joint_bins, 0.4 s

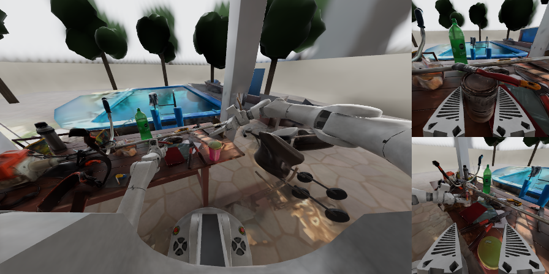R joints -5 -37 -84 -54 56 -14 56, 463 -30 276, 27 79 -54, 94 -33 0, 119. L joints 79 5 -5 -99 -9 37 14, 468 374 125, 89 27 -38, 28 -96 -2, 92. Base. Camera -239 23 634, 86 0 -50, 0 -100 0

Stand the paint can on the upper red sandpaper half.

128 128 128 128 128 128 128 254 125 123 145 145 137 106 131 172 128 128 128
